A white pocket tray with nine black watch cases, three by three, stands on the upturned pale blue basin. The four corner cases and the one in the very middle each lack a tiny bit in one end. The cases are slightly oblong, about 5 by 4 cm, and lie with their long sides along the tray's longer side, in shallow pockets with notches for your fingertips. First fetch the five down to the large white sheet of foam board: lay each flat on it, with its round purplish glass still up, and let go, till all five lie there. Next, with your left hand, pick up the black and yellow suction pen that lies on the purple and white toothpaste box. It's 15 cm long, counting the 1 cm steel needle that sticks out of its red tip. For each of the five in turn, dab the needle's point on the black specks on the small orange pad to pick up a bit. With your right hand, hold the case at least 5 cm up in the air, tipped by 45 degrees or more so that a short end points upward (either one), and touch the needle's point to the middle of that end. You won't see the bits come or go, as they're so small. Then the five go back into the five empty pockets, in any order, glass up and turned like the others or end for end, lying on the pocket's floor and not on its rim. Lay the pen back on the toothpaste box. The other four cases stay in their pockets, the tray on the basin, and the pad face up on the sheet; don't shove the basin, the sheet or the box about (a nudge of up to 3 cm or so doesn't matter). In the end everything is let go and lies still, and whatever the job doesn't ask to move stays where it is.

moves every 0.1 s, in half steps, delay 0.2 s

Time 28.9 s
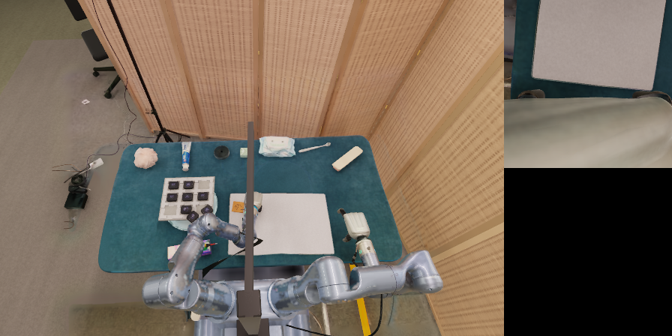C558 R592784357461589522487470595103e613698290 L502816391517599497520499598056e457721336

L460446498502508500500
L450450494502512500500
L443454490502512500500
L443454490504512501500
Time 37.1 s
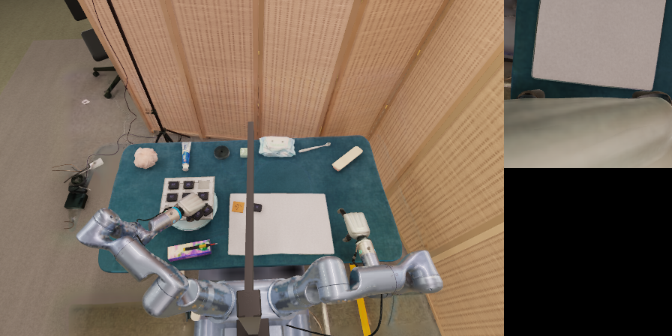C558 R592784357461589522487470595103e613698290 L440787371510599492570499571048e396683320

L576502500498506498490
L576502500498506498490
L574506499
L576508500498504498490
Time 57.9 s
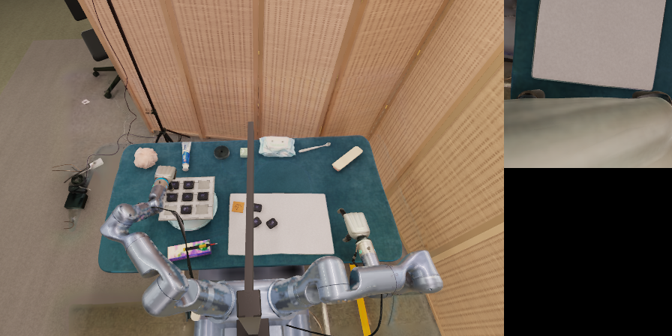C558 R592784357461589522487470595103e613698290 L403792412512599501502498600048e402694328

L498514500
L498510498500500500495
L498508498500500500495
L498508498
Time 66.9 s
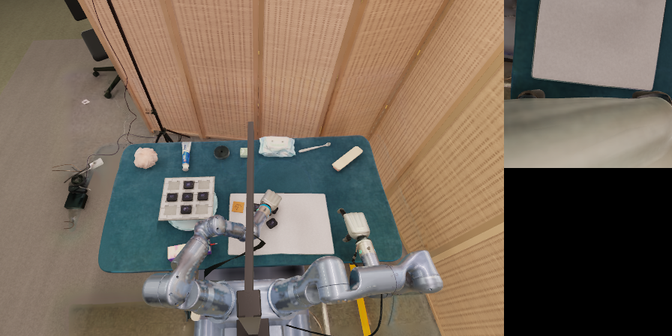C558 R592784357461589522487470595103e613698290 L522817391511599495553498585040e465722333

L500500502500502500521
L500500502500502500521
L500500502500500500509
hold
hold
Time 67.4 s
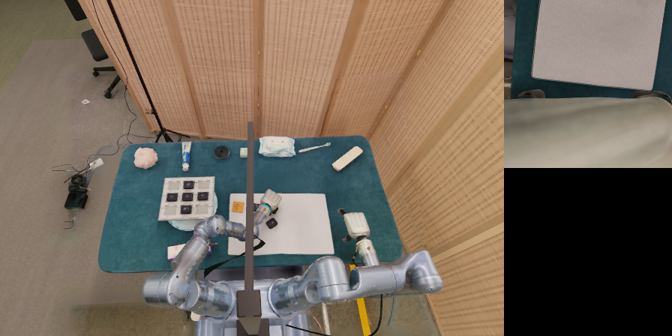C558 R592784357461589522487470595103e613698290 L522817391512599496554497584048e465721333

hold
L498486500
L496470501
L483456504502498498500
L471452504502494498500
L452458504500492498500
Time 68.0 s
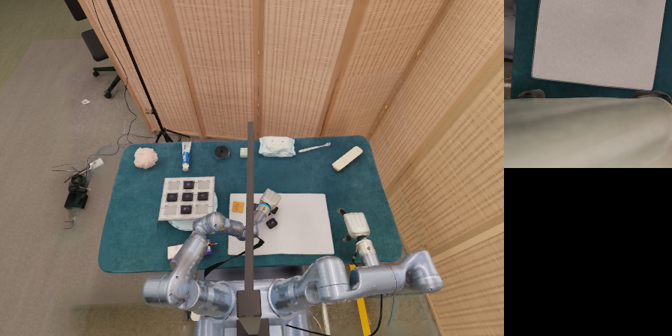C558 R592784357461589522487470595103e613698290 L520812391512599496553498585048e462718336

L443462506500490498500
L437466509500490500500
L436468505500490500500
L433470506500490498500
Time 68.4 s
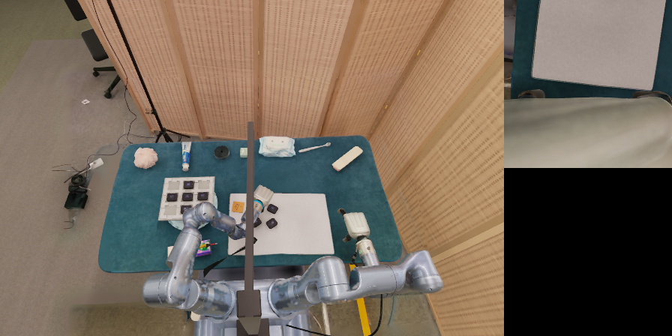C558 R592784357461589522487470595103e613698290 L509805392512599496548497588048e454710340

L436470505500490498500
L435468507500490498500
L436470505500490498500
L433470506500490500500
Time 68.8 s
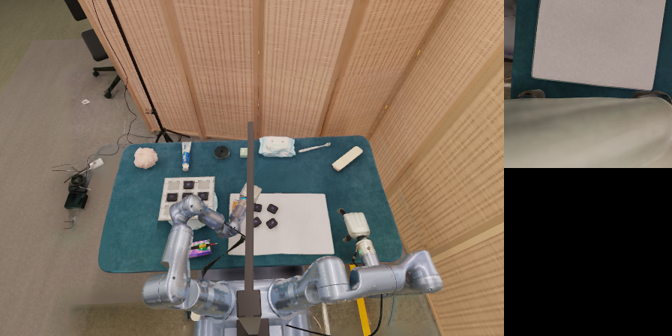C558 R592784357461589522487470595103e613698290 L495799392514599497541497591048e445704343

L436470505500490500500
L436468505500490498500
L436470505500490498500
L433472506500490500500
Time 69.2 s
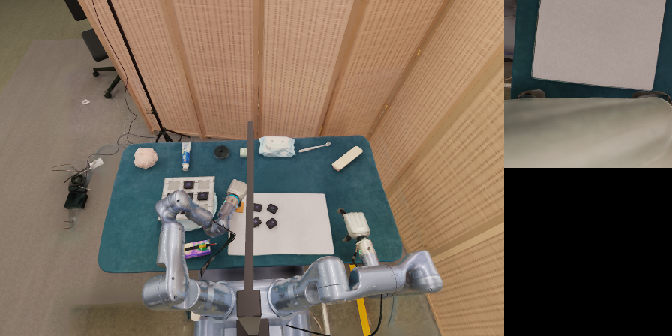C558 R592784357461589522487470595103e613698290 L482793393514599497534497594048e435697343

L434474504500490500500
L434478504500488498500
L434482504500490498500
L430488503500490498500
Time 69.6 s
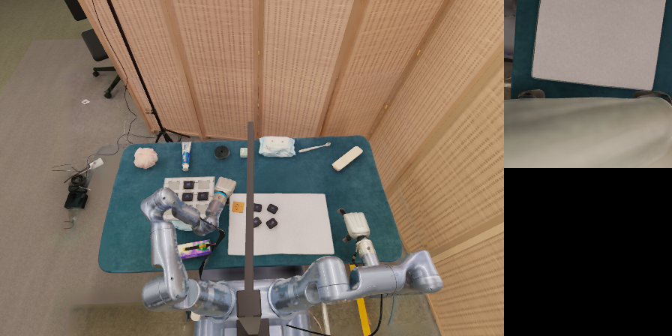C558 R592784357461589522487470595103e613698290 L468788394515599499526497597048e426692341

L430492503498490498500
L430498503498490500500
L430498503500490500500
L430500502500490500500
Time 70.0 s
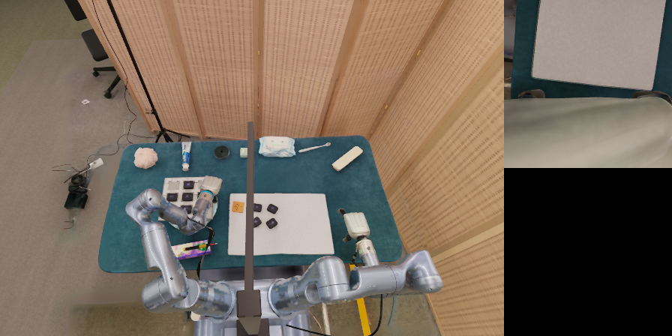C558 R592784357461589522487470595103e613698290 L453786395516599499518498598048e418689338

L430498503500490500500
L431498506500490498500
L429498507500490498500
L456500503
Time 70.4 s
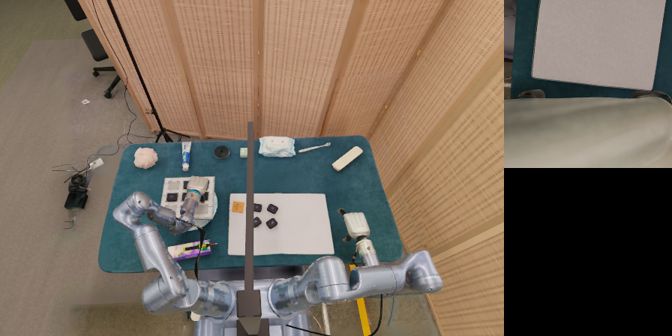C558 R592784357461589522487470595103e613698290 L439786395517599501511498599048e411687334

L465500503500496500500
L465500503500496500500
L456498505500494500500
L473500502
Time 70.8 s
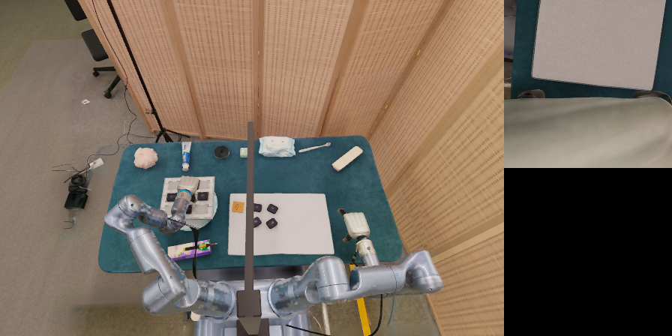C558 R592784357461589522487470595103e613698290 L430787396517598501506498600048e407686331

L479504502
L483508503500498500500
L483510503
L489510502
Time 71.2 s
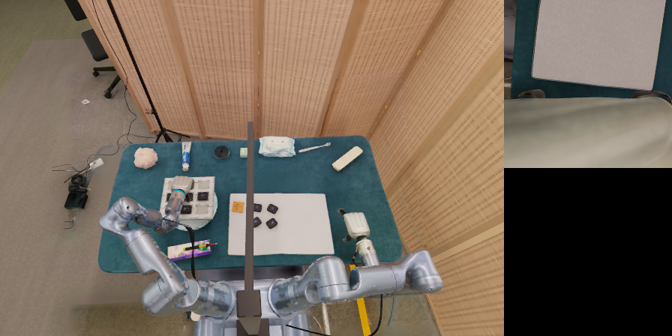C558 R592784357461589522487470595103e613698290 L425788396517598501504498600048e404687330

L490510500500498500500
L490508500
L488508499
L489506502
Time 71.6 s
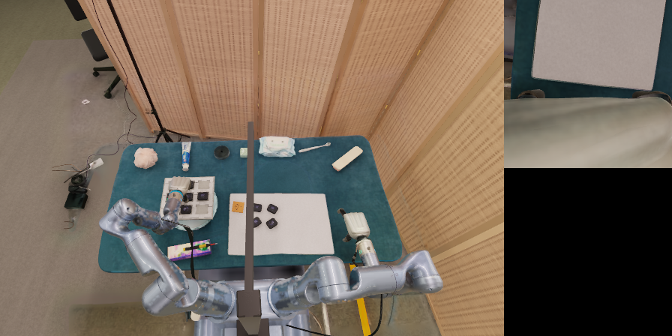C558 R592784357461589522487470595103e613698290 L422789396518598501502498600048e404688329

L496504499
L502500500
hold
hold
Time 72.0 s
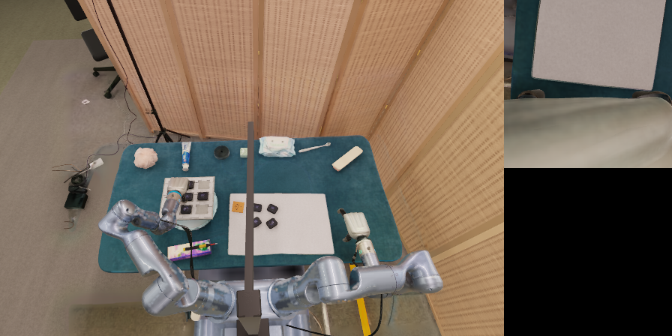C558 R592784357461589522487470595103e613698290 L421790397517598502502498600048e403689329

L502506500
L502512500
L500512500
L500512500
L500512500
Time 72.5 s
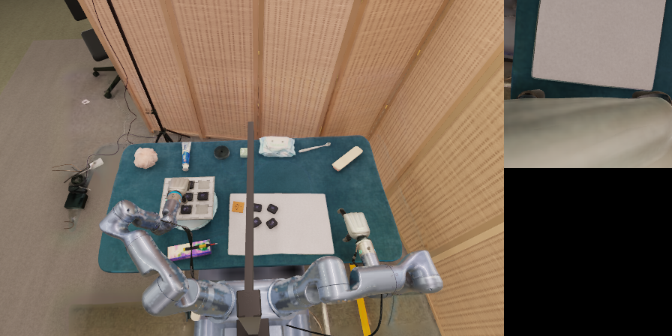C558 R592784357461589522487470595103e613698290 L421792397518598501503498600048e403690329

L500512500
L500508502500498500489
L500506500500498500489
L500504500
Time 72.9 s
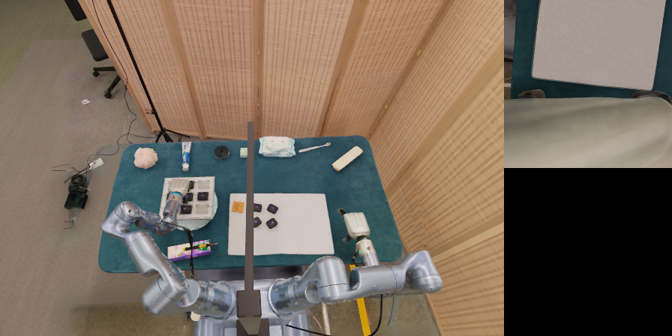C558 R592784357461589522487470595103e613698290 L421794397518598501502498600048e403692329

L500502500
hold
hold
hold
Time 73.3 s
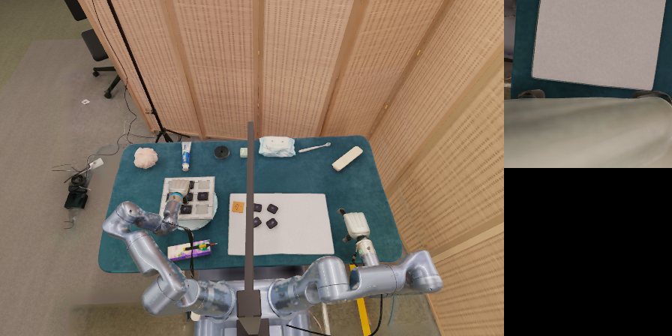C558 R592784357461589522487470595103e613698290 L421795396518598501502498600044e404693329

hold
L500498498
hold
hold
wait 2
